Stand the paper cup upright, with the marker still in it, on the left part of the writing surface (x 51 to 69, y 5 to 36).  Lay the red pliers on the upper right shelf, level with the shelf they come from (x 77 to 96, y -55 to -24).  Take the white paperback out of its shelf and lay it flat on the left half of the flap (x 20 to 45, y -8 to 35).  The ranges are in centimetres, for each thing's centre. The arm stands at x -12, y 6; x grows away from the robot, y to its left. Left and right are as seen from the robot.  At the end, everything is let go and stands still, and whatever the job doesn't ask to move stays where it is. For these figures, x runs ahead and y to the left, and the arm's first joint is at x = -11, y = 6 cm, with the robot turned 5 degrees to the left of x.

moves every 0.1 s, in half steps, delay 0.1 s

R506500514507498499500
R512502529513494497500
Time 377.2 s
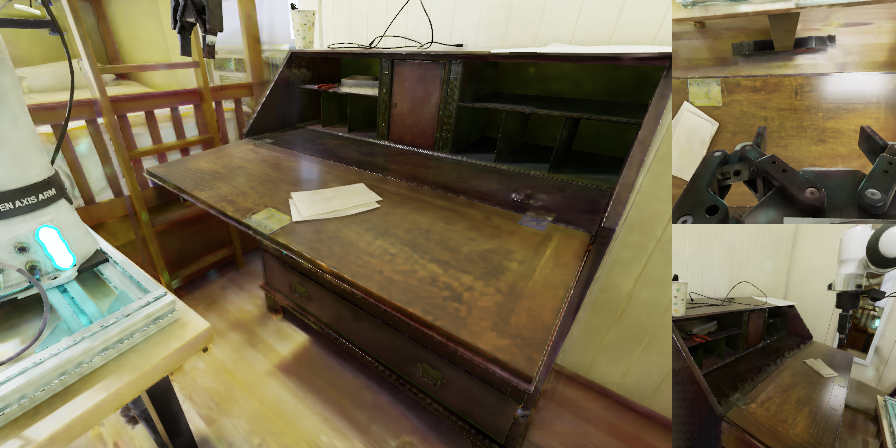C529 R429509430486598488427498568088e364414348

R529504571532486494500
R542506607547478492500
R551508634560472492500
R557510648565468491500
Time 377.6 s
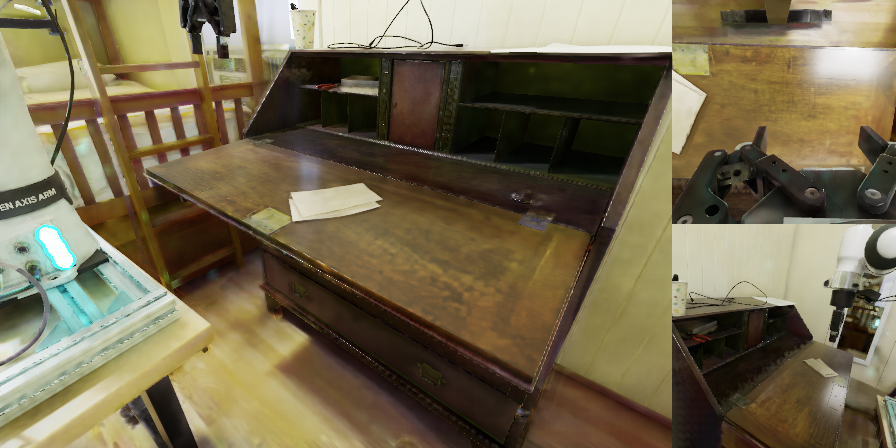C529 R434509440491600502422491562088e366413349

R562512652566468489500
R562514655564470488500
R567518655560474483500
R570520654555478481500
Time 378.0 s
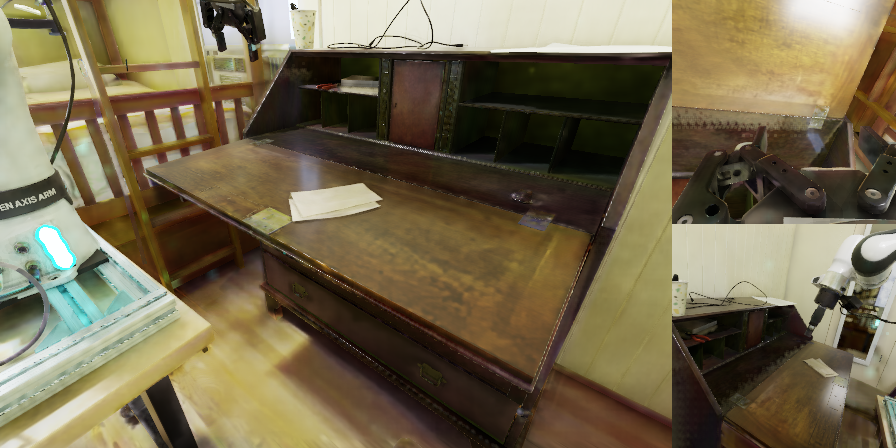C529 R443510463494593535413478544088e374412353

R576524655548484475493
R581524658543490473493
R588526662537496467490
R595530663532500464495
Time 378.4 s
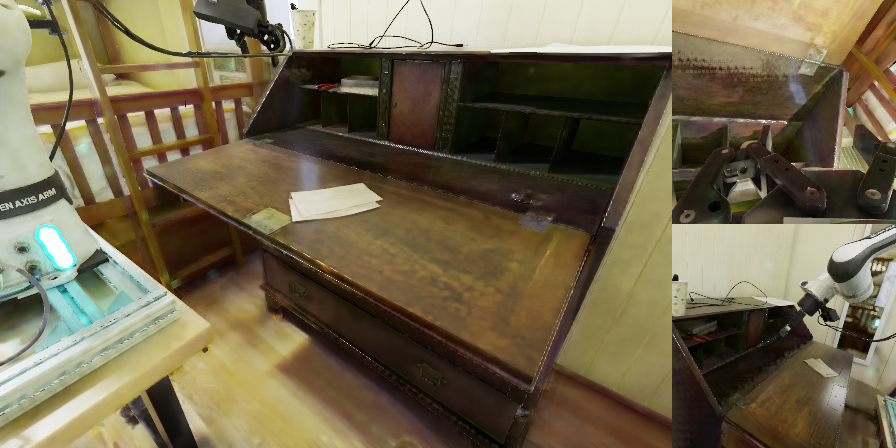C529 R452513484500580559408477531080e384412366

R598536664529506461489
R602538666525508459494
R604540665523512460490
R603542664523514460500
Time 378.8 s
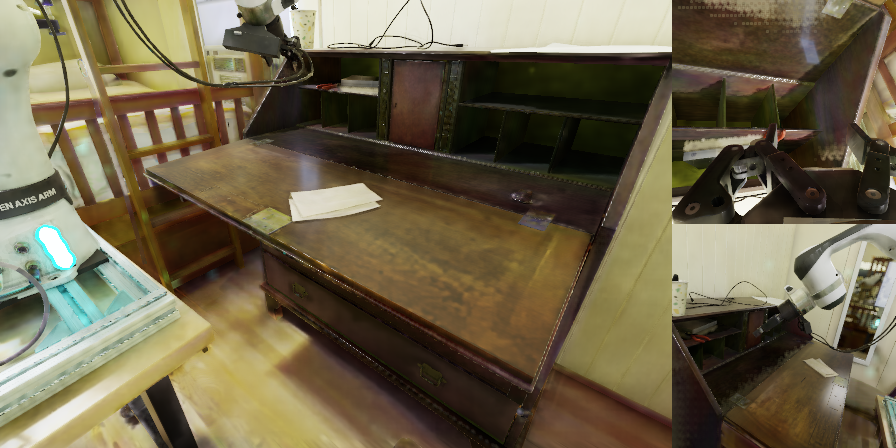C529 R462517505513568572406486531069e390416388

R598542655517518466494
R593542644513520471500
R588540632507522477500
R581536622505524482500
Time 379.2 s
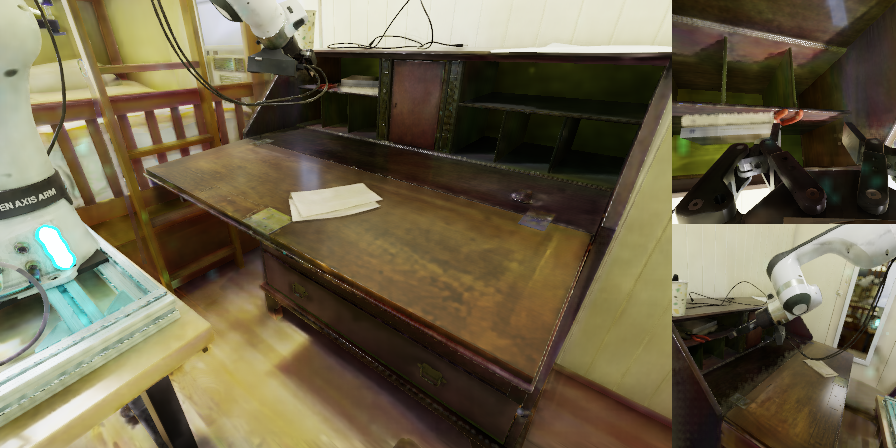C529 R473523525527558577407494537063e394427408

R567530602503522486500
R556522584502518487500
R541512557501514489500
R530502533500510491500
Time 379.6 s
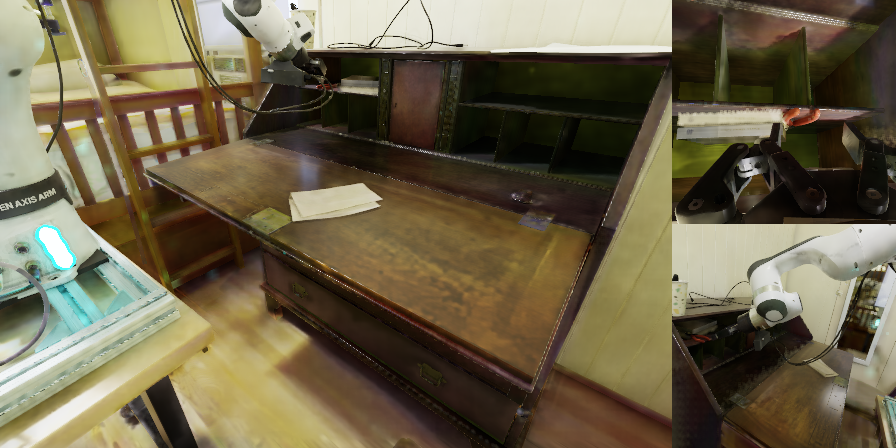C529 R481529538536554576411497545063e395439422

R522496518499506493500
R518490509499506493500
R513490505498504495500
R512492504498504495500
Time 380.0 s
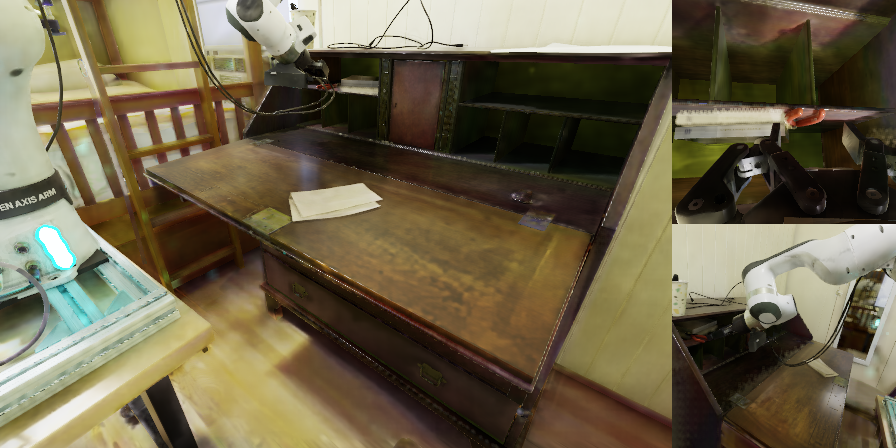C529 R483529541538553575412498547063e395442425

R507496504
R503500504
hold
hold
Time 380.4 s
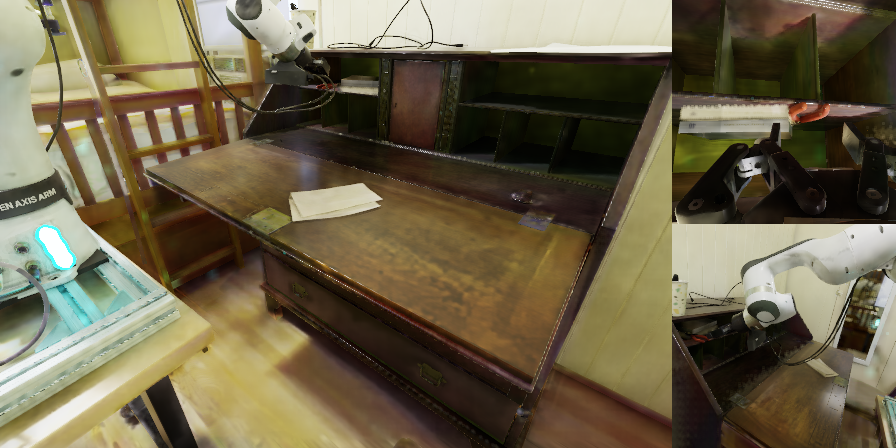C529 R484528541540553574412500548063e395443426

hold
hold
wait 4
R502504505503500499500
R504508511505500498500
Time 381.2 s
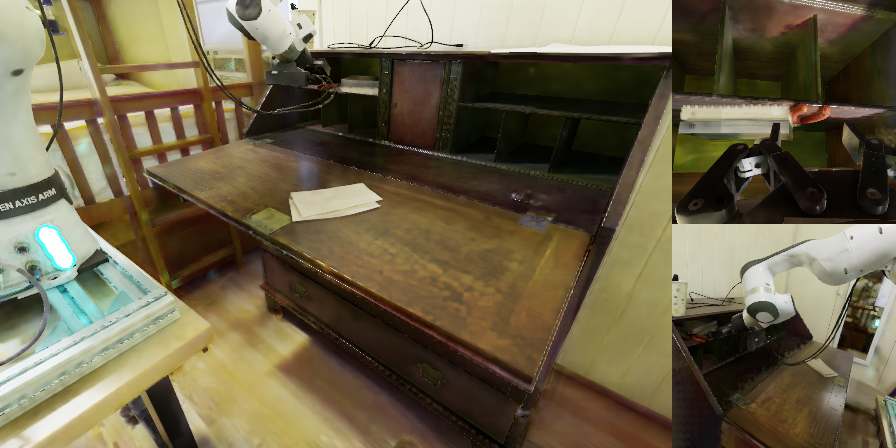C529 R484529541541553574412500548063e395444426

R510520525509498496500
R515532541514494494500
R520534548513494493500
R524532550510496494500
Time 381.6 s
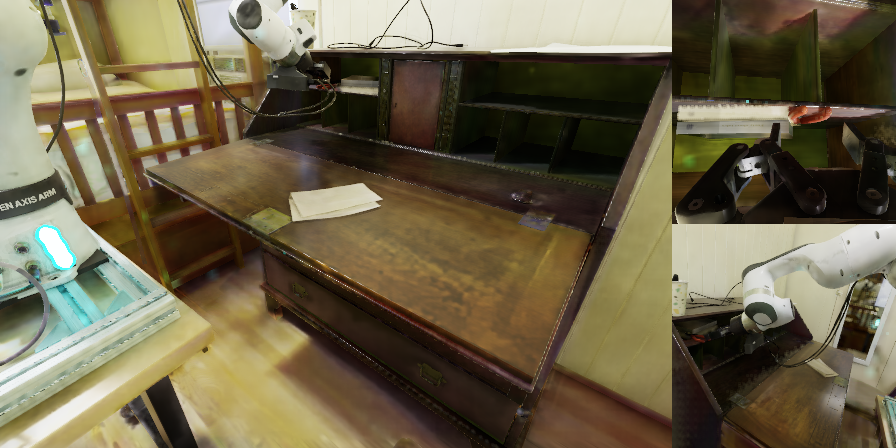C529 R485531544542549577412500548063e394447429

R524522550506496496500
R523514552504496497500
R521506542
R524506532
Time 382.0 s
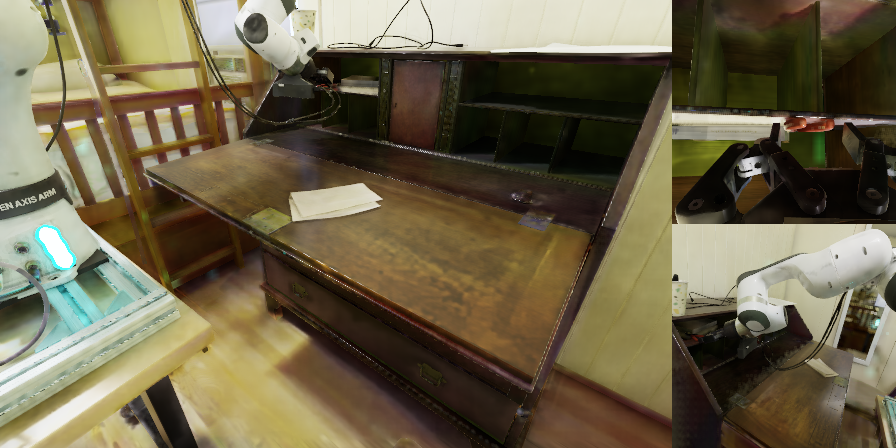C529 R487534550542546578412501547063e394453432

R521508520
R517508511
R512508506
R510506503
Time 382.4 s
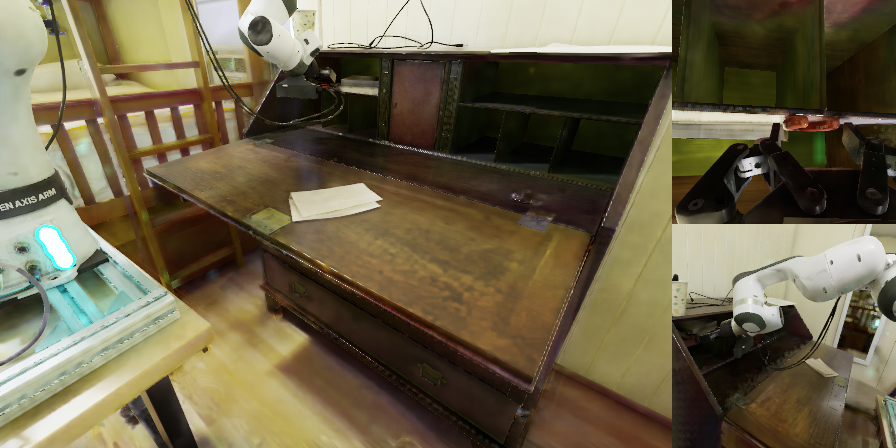C529 R489534553542545579411502546063e395456434

R508506502500500504460
R506504501500500504460
R506504501501500503460
R504504500501500503460
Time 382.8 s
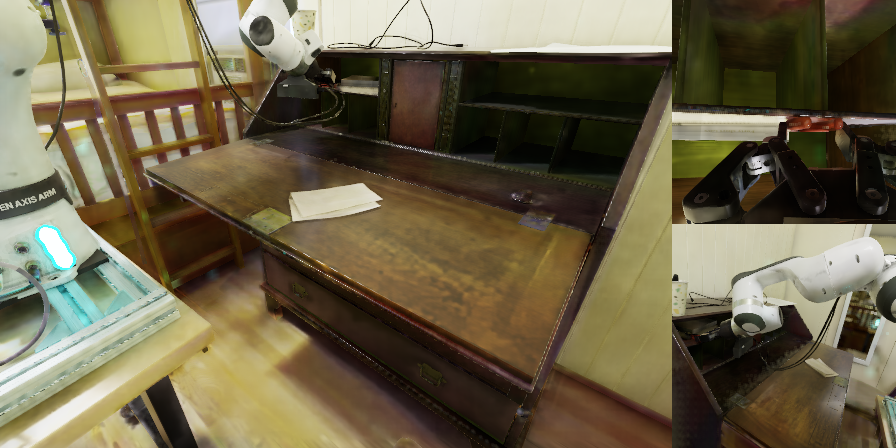C529 R489534553541546579411501546050e396457434

R501500498499500502460
R499498497500500500460
R496490494500500500460
R495484493
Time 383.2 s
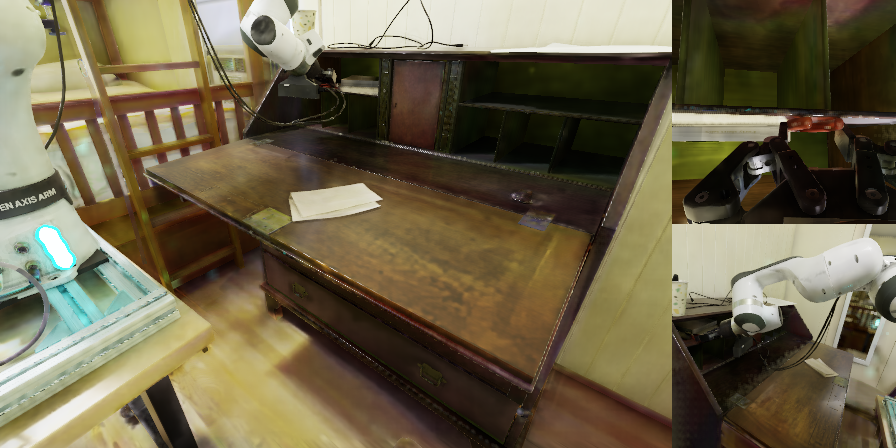C529 R490534553541546579411500546050e397457434

R494480490
R492476489
R492476489
R492476489
R492478489
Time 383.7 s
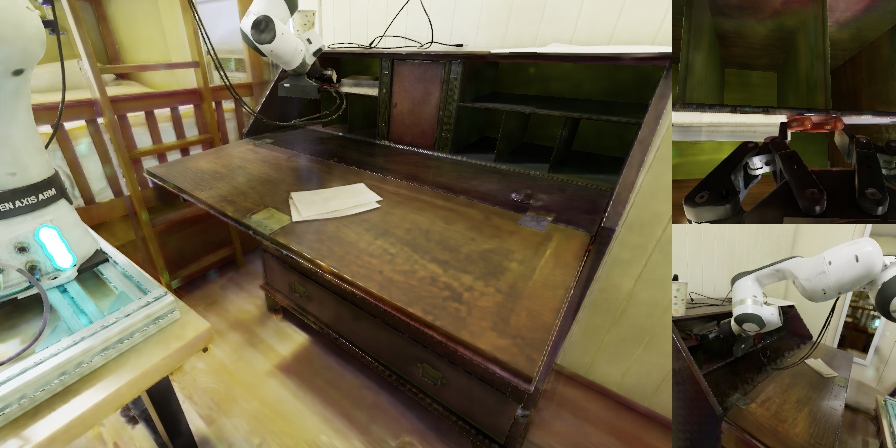C529 R490534553541546579411500546050e397457434

R491478491
R491482491
R489490490
R491498491
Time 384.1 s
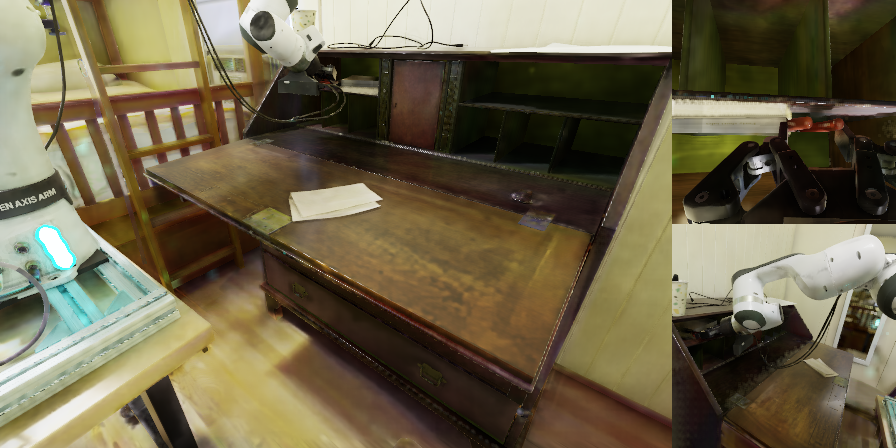C529 R490531553542545579412500547050e397455433

R492504494
R495504497
R497504501
hold
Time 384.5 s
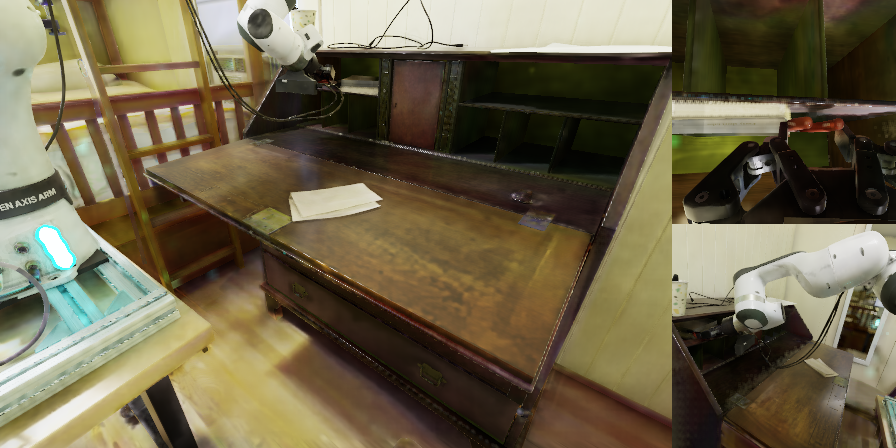C529 R489531552541546578412499547050e396454432

R503498504
R504498505
R503498504
R503498504
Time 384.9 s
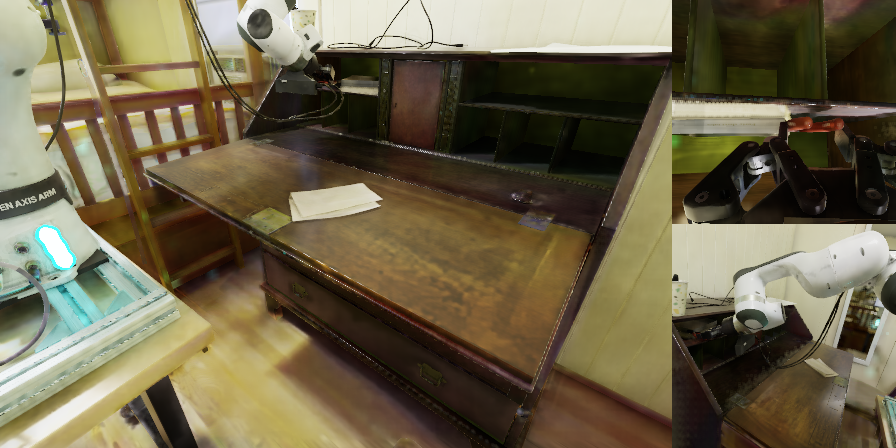C529 R489531551541546578412500547050e396454432

R500500504
hold
hold
hold
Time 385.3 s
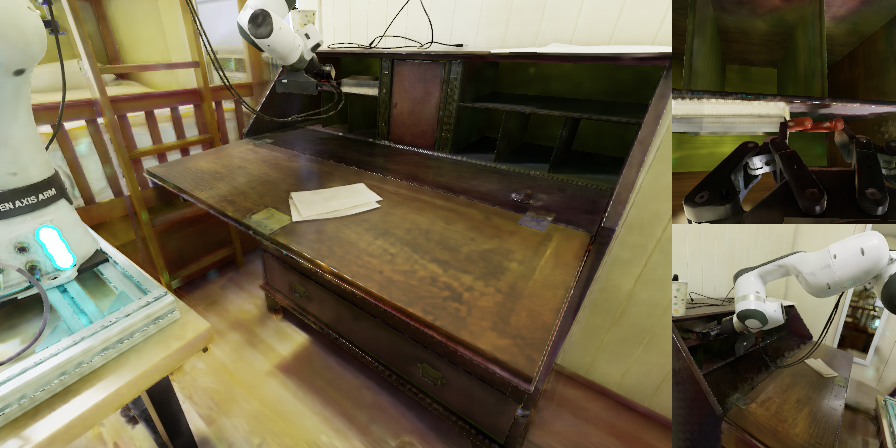C529 R489531552541546579411500546050e396454432

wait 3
R496500487
R489496474
R468488439
R449476407
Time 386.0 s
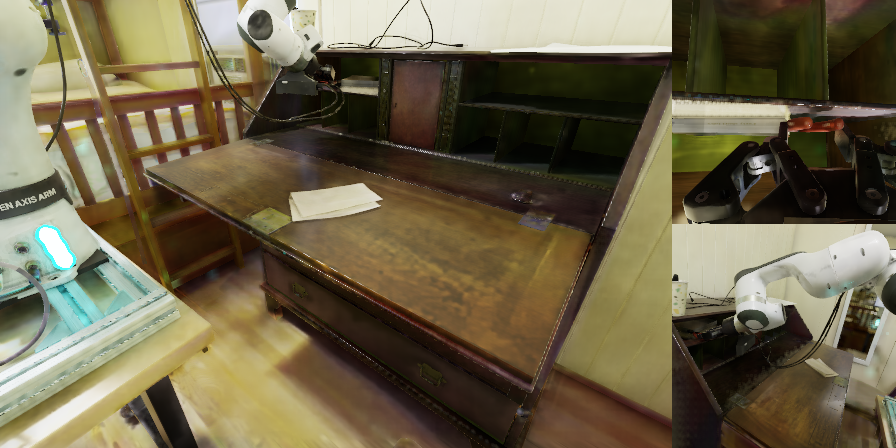C529 R488532550542546579411501546050e393451431

R434464379
R423456360
R449458348
R477464342504502506490e480390393
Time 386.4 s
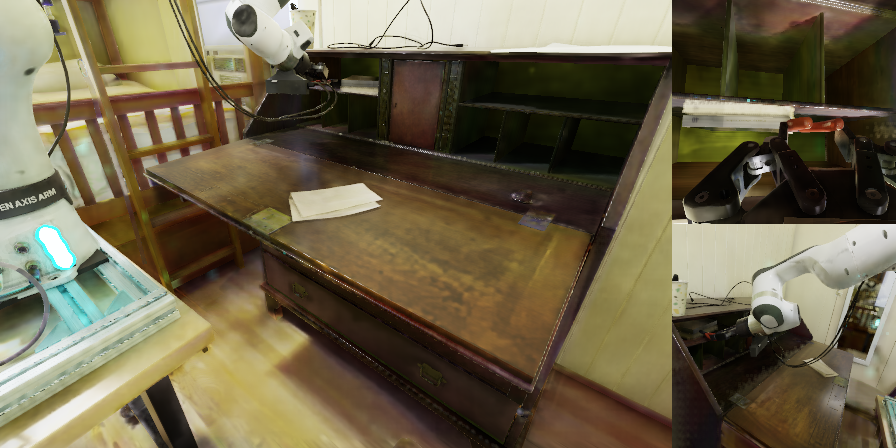C529 R483529536543546578412503547050e388442426

R532470341504502505490e508414405
R572476341504504505490
R598480348
R611480352503502504490
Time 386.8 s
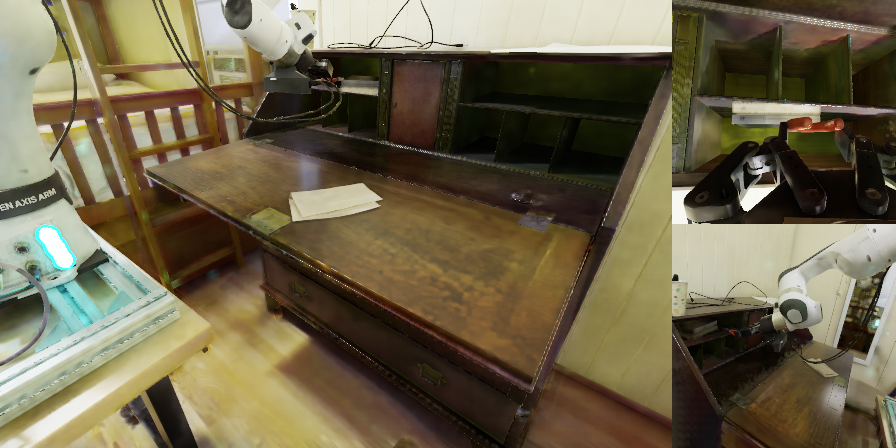C529 R490526513545546576413503550050e388431415

R616478359504504505490
R618478365506504505490
R618480369506506505490
R621484373504508506490
